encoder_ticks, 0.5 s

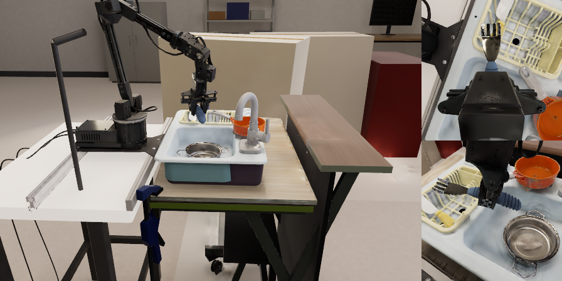R joints -16 -11 37 14 75 -131, 202 -24 146, -12 26 -96, 94 34 -2, 22. Camera 261 -900 421, -2 92 -39, 100 2 -1
1863,1924,2470,2209,2897,552,22

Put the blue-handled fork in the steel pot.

1747,2057,2409,2175,2889,295,0
